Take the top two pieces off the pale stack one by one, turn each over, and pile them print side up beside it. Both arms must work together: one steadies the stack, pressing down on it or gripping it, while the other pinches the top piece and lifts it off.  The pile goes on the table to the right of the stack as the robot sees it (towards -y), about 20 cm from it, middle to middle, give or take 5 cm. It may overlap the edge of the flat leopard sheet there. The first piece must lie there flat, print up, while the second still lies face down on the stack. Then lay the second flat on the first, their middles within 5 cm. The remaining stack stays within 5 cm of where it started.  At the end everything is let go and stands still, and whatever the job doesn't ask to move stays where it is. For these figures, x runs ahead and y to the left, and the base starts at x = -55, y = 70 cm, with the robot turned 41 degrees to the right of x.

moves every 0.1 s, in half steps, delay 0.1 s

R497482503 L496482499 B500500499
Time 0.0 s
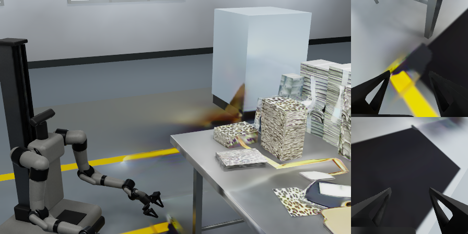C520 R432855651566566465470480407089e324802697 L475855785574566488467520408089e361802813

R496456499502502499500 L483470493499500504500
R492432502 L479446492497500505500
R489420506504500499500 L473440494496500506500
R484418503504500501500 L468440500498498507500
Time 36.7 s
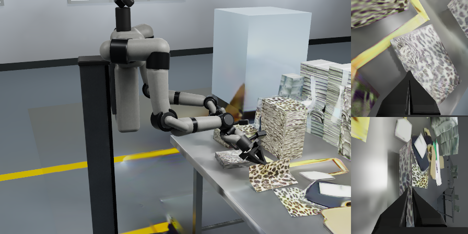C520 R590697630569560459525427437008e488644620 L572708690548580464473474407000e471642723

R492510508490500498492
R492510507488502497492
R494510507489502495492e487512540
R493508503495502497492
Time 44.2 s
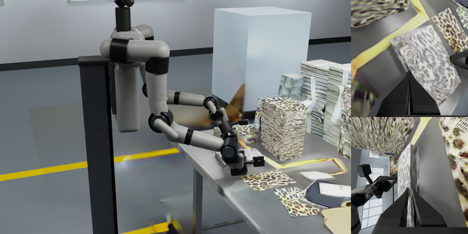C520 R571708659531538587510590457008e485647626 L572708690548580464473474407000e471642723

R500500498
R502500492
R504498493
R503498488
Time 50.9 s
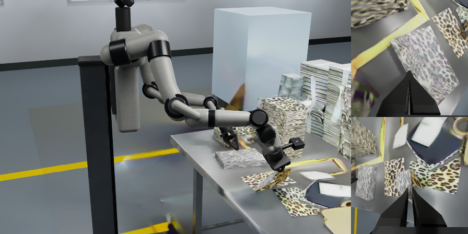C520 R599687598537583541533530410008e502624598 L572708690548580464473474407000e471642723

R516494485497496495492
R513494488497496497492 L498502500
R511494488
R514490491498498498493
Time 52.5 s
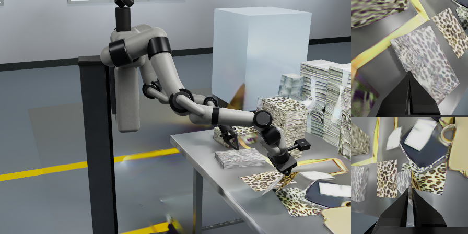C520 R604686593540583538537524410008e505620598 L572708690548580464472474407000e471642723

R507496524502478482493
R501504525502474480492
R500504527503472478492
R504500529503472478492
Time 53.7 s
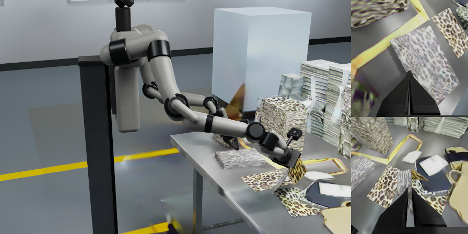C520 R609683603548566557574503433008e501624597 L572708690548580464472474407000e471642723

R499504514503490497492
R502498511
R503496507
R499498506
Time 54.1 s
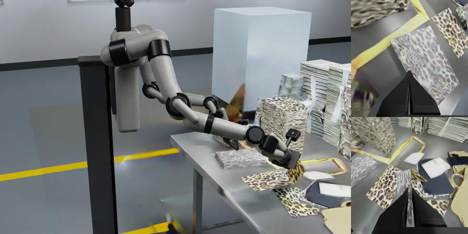C520 R609683604548565560577503436008e502623598 L572708690548580464472474407000e471642723

R497502505
R497504503
hold
hold
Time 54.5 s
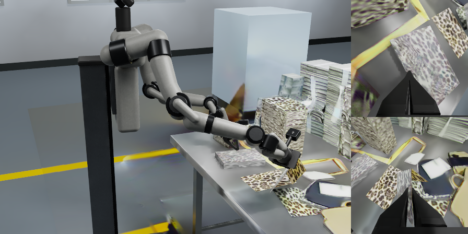C520 R609684605547565560577503436008e502623598 L572708690548580464472474407000e471642723

hold
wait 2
R493502492498502500492
R488506487498504500492
R478508479498508502492
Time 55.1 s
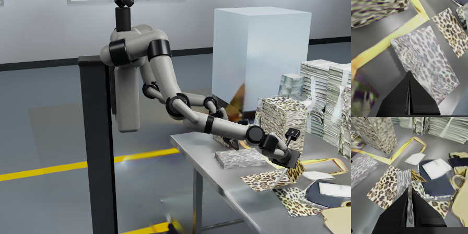C520 R609683606547564561578502438008e500625597 L572708690548580464472474407000e471642723

R466510470499512506492
R462508467496518509492
R463506463493522513492
R470506467493528515492
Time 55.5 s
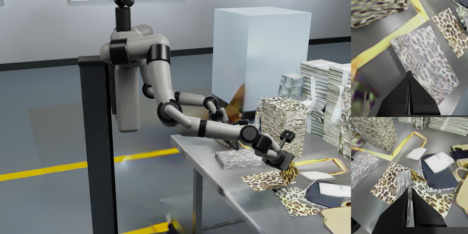C520 R602686603547569555572506431008e494629594 L572708690548580464473474407000e471642723

R475508466492532519492
R486510472491534521492
R493512476491532521492
R507512479491532521492
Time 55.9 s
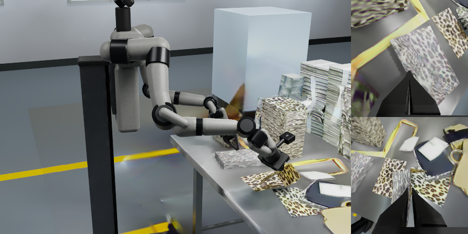C520 R598687597548578541555510417008e492630594 L572708690548580464473474407000e471642723

R518508485492528517492
R524498493494520509492
R521494490495514505492
R515502489496512507492
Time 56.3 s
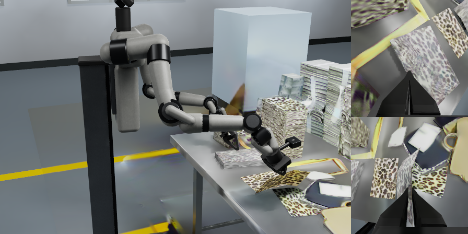C520 R601689595545583532542512410008e497628597 L572708690548580464472474407000e471642723

R512506490496512507492
R514502491497512505492
R516500491497510505492
R510500492497508503492
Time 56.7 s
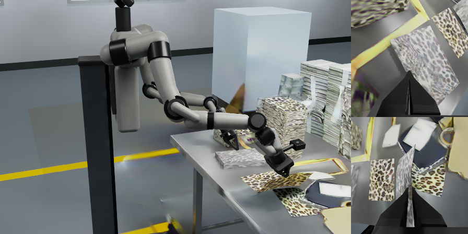C520 R603691594543586528535513407008e501626600 L572708690548580464472474407000e471642723

R507496495496504501492
R503496495
R503494495
R501496494
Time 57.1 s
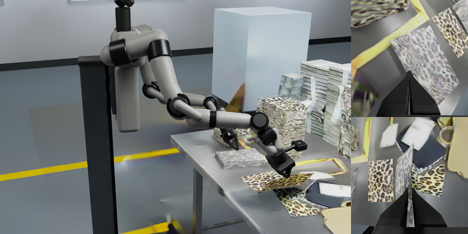C520 R604690594543586527535512407008e503625601 L572708690548580464472474407000e471642723

R499500494
R499498496
hold
hold
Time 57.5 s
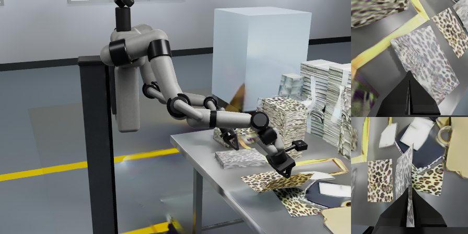C520 R604691594543587526533511406008e503625601 L572708690548580464472474407000e471642723

hold
hold
R499494506492500498492
R497490512485500495492
R494486525475498490492
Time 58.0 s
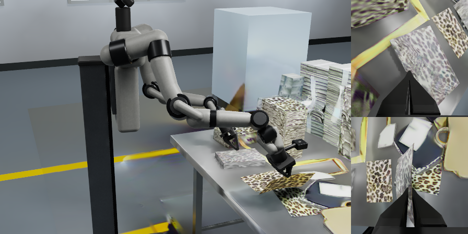C520 R605688594546587521534505406008e501627601 L572708690548580464472474407000e471642723

R483496531471498494492
R481500541469498493493
R483496539470498489493
R481496539472500490492
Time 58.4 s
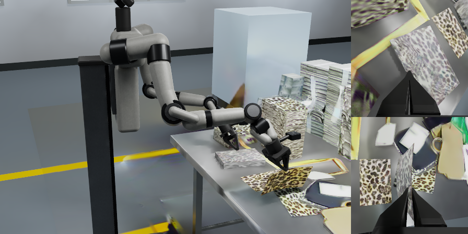C520 R603685600552586501534481408008e496632603 L572708690548580464472474407000e471642723

R479500540474500490493
R480504545479500493492
R480504543483500494492
R488504526490500498493
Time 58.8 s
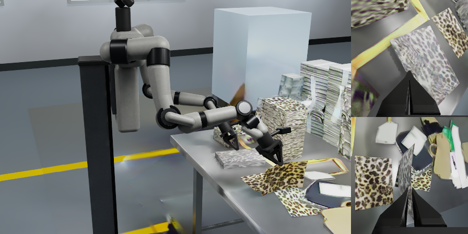C520 R600685608557581487532464413008e492637607 L572708690548580464472474407000e471642723

R489506524494500499493
R489502522493500496492
R487506530495498497493
R489508520
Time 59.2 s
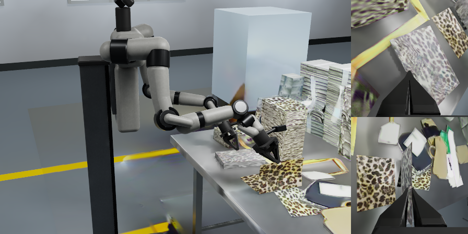C520 R598685613559579483532459415008e491639609 L572708690548580464472474407000e471642723

R492506510496500499493
R494504511494502499493
R493506521496500499493
R492508519496500499493
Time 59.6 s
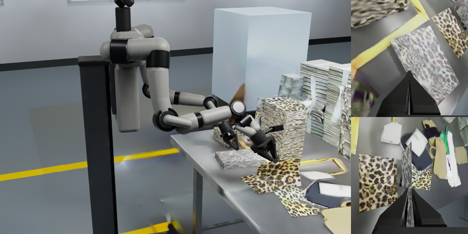C520 R597686615559578481531456416008e490641611 L572708690548580464472474407000e471642723

R491506514
R491506514496500499492
R495504511
R499504506
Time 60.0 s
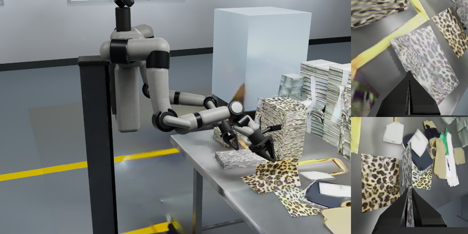C520 R596687617560577478530453417008e489641612 L572708690548580464472474407000e471642723

hold
hold
hold
R493508515495498497492
R485516523487496495493
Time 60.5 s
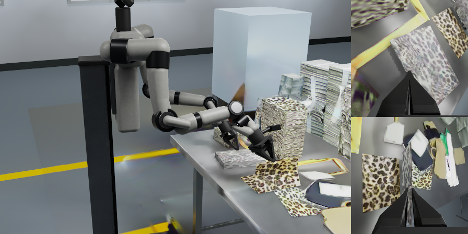C520 R596686617561576476529451418008e488642613 L572708690548580464472474407000e471642723

R474532543481492494492
R474534543477494491493
R483526531485496493493
R486524526487498495493
